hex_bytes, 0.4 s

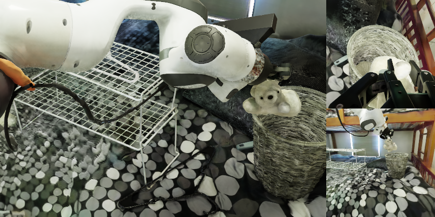R 269 506 768, 58 57 58, 81 -36 -46, 29. Camera 968, 0 62 79, 100 0 0

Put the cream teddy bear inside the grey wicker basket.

8F88E99C177079B832FFD
